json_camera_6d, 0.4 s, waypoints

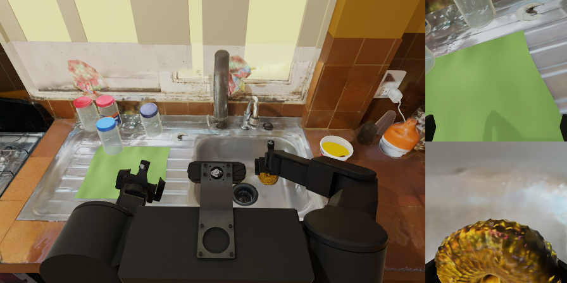R 239 132 1133, 2 43 90, 100 3 -4, 81. L -227 116 879, -2 -36 93, 95 29 13, 99. Camera 907, 1 -72 -69
{"right": {"position": [0.239, 0.132, 1.133], "rotation": [0.046, -0.903, 0.426, 0.999, 0.033, -0.037], "gripper": 0.081}, "left": {"position": [-0.227, 0.116, 0.879], "rotation": [0.315, -0.888, -0.335, 0.949, 0.288, 0.128], "gripper": 0.099}}

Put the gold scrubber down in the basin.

{"right": {"position": [0.233, 0.140, 1.138], "rotation": [0.036, -0.899, 0.437, 0.999, 0.027, -0.027], "gripper": 0.067}, "left": {"position": [-0.227, 0.116, 0.879], "rotation": [0.315, -0.888, -0.336, 0.949, 0.288, 0.129], "gripper": 0.099}}
